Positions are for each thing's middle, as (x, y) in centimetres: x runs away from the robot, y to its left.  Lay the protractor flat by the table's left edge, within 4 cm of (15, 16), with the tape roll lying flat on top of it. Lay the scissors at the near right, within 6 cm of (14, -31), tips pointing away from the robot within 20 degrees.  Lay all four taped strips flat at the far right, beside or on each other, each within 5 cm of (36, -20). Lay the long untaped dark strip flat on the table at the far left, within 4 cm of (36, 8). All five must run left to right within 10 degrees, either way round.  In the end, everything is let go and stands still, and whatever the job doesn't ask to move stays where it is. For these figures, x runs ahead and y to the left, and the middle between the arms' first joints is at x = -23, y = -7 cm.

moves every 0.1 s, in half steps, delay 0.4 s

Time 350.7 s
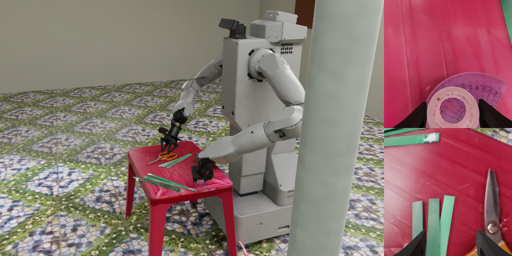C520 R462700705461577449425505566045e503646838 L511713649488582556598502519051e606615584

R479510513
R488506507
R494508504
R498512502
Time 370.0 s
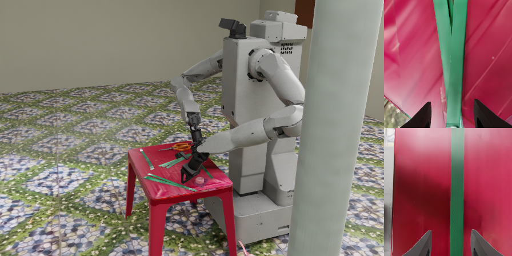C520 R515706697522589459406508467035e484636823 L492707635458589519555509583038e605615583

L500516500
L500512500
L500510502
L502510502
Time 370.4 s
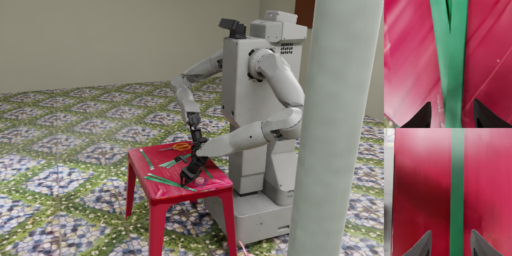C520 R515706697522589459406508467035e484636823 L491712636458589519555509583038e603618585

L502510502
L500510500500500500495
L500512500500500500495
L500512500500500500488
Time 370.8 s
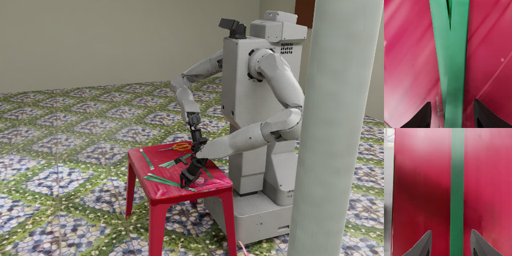C520 R515706697522589459406508467035e484636823 L491714635457589519555509583038e603618585

L500510498500498500488
L498510496498498502488
L502512494496498502488
L502508494498498500490
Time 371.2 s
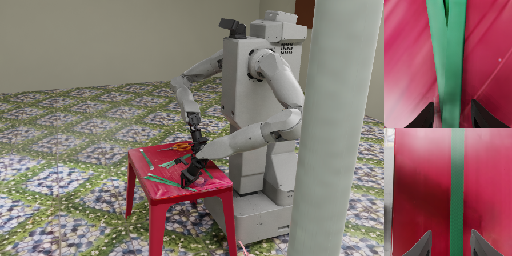C520 R515706697522589459406508467035e484636823 L491714636458589520555507583031e603619585

L502508496498500500492
L504508496498500500495
L502508496498500500495
L504492496500498500504
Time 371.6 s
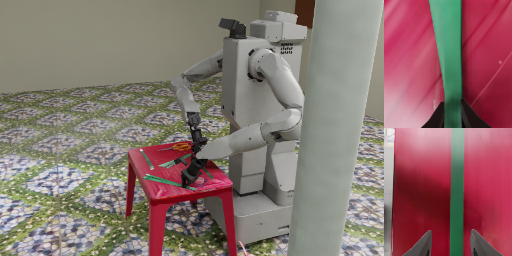C520 R515706697522589459406508467035e484636823 L490715636457588520555508583015e603619585

L504474496
L502452496
L500436496
L497454492
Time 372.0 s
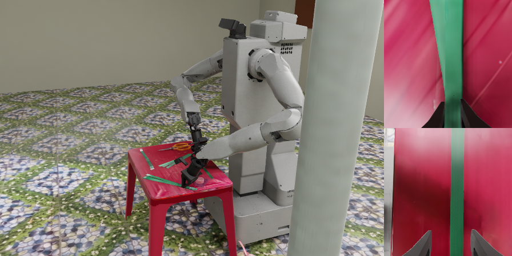C520 R515706697522589459406508467035e484636823 L490715636457588520555508583014e603619585

L497480492
L504498496
L506504500
L504502500
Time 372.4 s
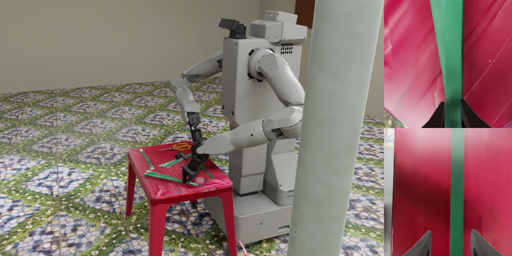C520 R515706697522589459406508467035e484636823 L492709637458589519555508583014e605616584

L504502498
hold
hold
hold
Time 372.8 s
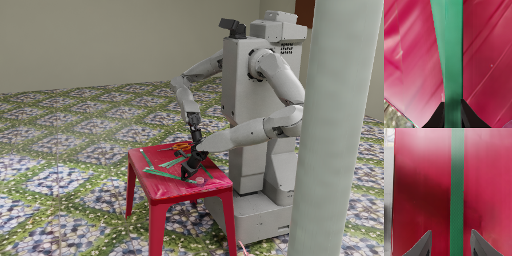C520 R515706697522589459406508467035e484636823 L490705636456588519555509583014e605615584

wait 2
R496514504 L481498521500508498500
R490526507 L459498541500514498500
R491532507 L440494554498518502500
R496528504 L430486564500520506500
R500520502 L436488560500518504500
R504516500e514518503 L440494554500516502500
R504512500e516518503 L440494554500518502500
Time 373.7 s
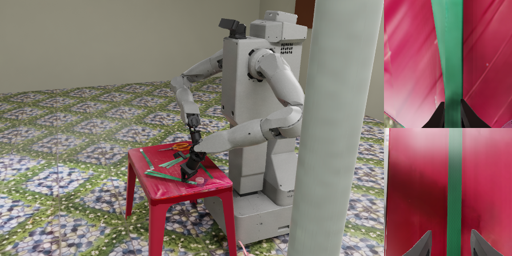C520 R514709697522589459406507467035e484636823 L489707639461590521559507580014e601617584

R506512502 L438490556500518502500
R508512505 L436488556500518504500
R500508502 L436488556500518504500
R500508500500498500494 L438490556500518504500
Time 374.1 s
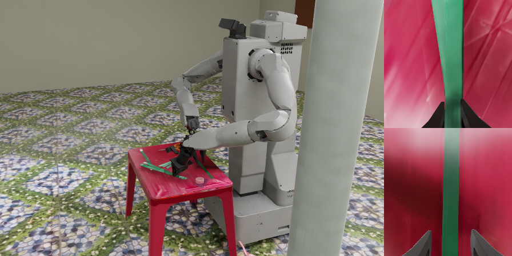C520 R513713697521588459406507467035e485637823 L478706650463589527569507572014e588622587

R500508500500498500494 L438490558500518504500
R502506500500498500488e510512503 L438490558500518504500
R504506500500500500488e514514503 L438490558500518502500
R508508505502502498488 L438488558500518502500
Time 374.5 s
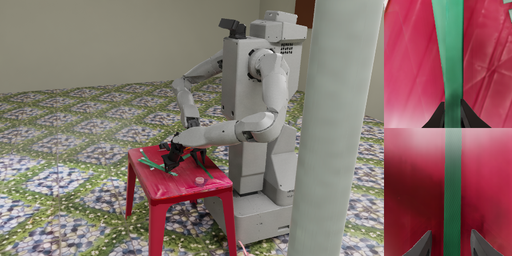C520 R513714697522589459406507467034e487639824 L468705660466589531577507564014e576625591

R506506504502500498490 L436486558500518504500
R502506504502500500491 L436488558500518504500
R500506502502500500492 L438490558500518504500
R500506502500500500495 L440490558500518504500
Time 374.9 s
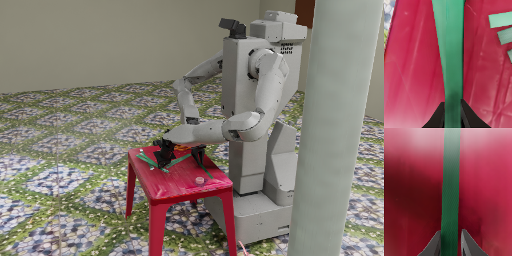C520 R513714697522588458406507466017e487640824 L458705670471589535584506554014e563626597

R500506502500500500495 L440488558498518504500
R500488504502500500504 L440492560498518502500
R500474504 L442494556500516502500
R498474502 L459494541500512504500e465514540
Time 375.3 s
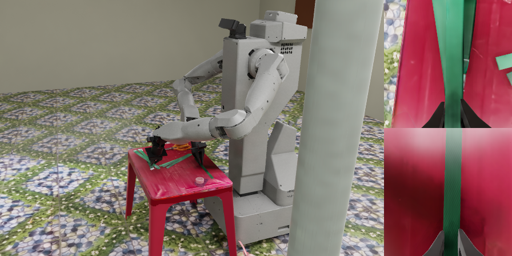C520 R514714697523588459406508466012e487640824 L448705680475589538590507544014e550626604

R500464498 L474510526500508504500e484522531
R496458500 L485528517
R496456500 L495540514500504498500
R496464500 L495530516
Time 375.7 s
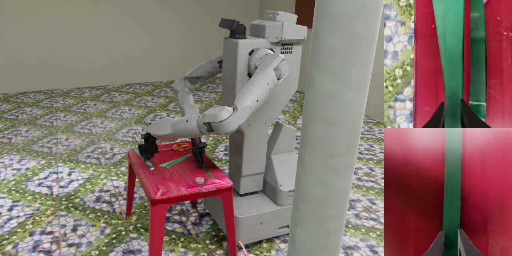C520 R515713697523589460407508465012e487640824 L437704690479589540594507534014e538626612

R496478502 L493516516
R498488502 L493510512
R498492502 L496512506
R498492502 L496512504e501518512
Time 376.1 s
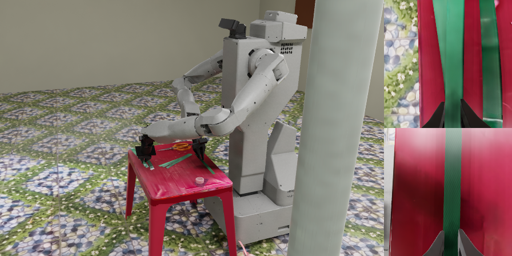C520 R515707697523589460407508465013e486638824 L435709692479589541595508531014e536629616

R498492502 L496514504e503520514
R498494500 L501518508
Re490490497 L501512510500502500514
Re492490497 L499502508500502500513
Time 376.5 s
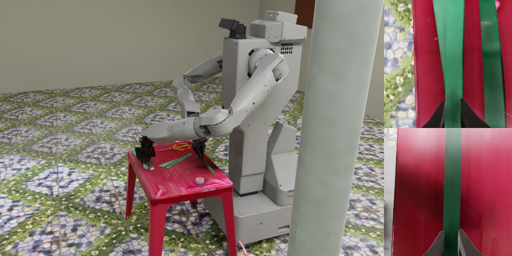C520 R515706697523589460407508465013e486638824 L434711693479588542595508530014e535630618

R496498498 L496498506498502500509
L496498504
L496498506
R504502500 L496496506
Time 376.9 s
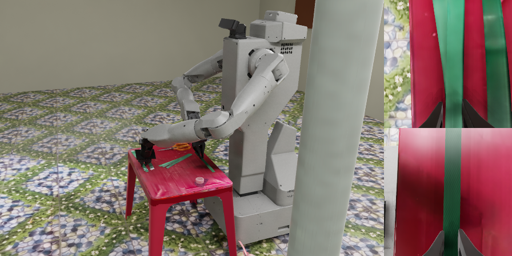C520 R515705698523589460407509466013e486637825 L434714693479588542595508531021e536633620

L496496504
hold
hold
hold
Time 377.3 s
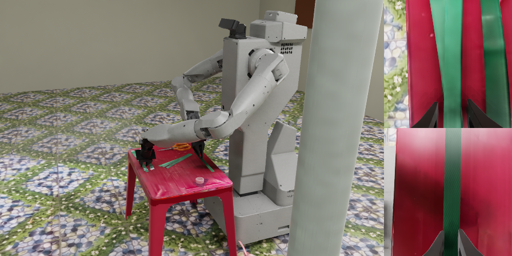C520 R514705697523589460406508466013e485636825 L434714694480589542595507530026e536633620

hold
L502474496
L504446494
L511436479
L515442455
L528468434
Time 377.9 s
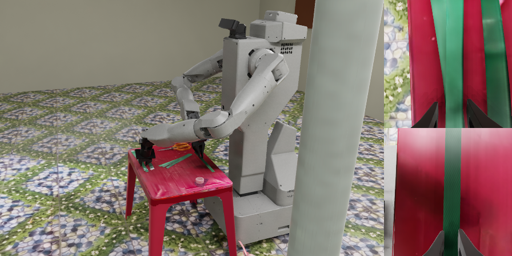C520 R514705697523589460406508466013e485636825 L434714694480589541595508530026e535632620

L535488426
L541500428502498496500
L542500433e553498459
L542498435e553498461
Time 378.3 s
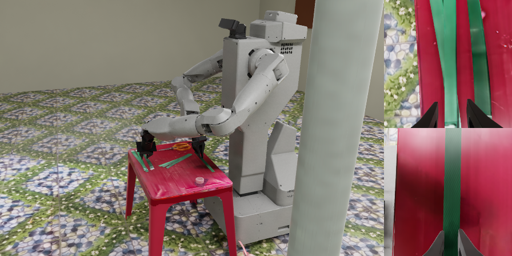C520 R514705697523589460406508466013e485636825 L436702691479589542596509528026e538628614

L542500437
L542500435500500496500
L540498432
Re492492499 L539496430
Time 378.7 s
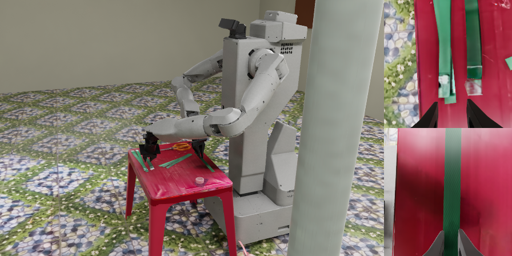C520 R514705697523589460406508466013e485636825 L443701678480589542595508529026e546625605

Re492490499 L540496432
R496498500 L540498432500498498500
R494498498 L540498432e554494473
R477500482 L540496432e554494475
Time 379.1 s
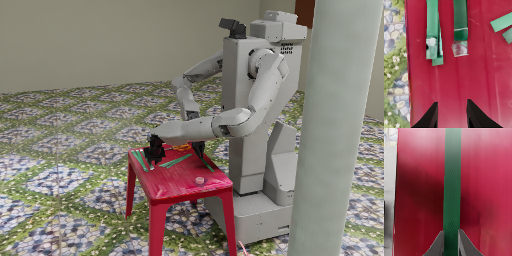C520 R514705697523589460406509466013e485636825 L451700667482589542596506529026e555623599

R456500465 L544500435500498498500
R439498452 L546502435
R439492448 L542498435500498496500
R443494452 L540496434
